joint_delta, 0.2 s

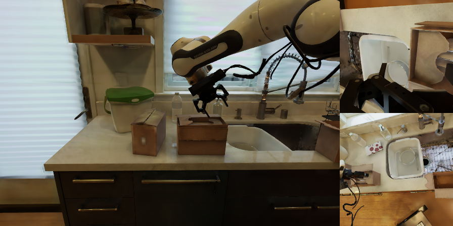R joints -13 21 13 -85 -32 87 36, 584 -149 190, -31 -45 -84, 45 70 -55, 88. Camera 53 462 434, 79 -53 -30, -55 -83 0

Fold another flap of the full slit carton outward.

R497496492445485541525499
